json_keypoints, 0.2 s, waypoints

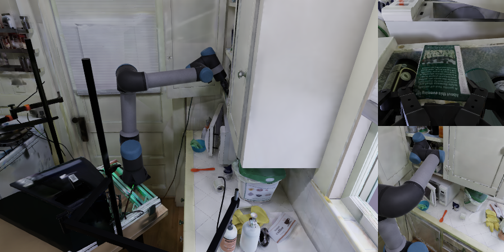R 606 -205 450, 34 -39 -86, 75 66 0, 62. Camera -518 -1015 969, 61 63 -48, 72 -69 0
{"arm": {"points": [566.0, -158.3, 552.4, 575.6, -232.2, 449.8, 637.3, -178.1, 449.4]}}

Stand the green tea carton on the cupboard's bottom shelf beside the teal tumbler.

{"arm": {"points": [581.7, -174.2, 545.4, 591.2, -248.1, 442.8, 652.9, -194.1, 442.4]}}
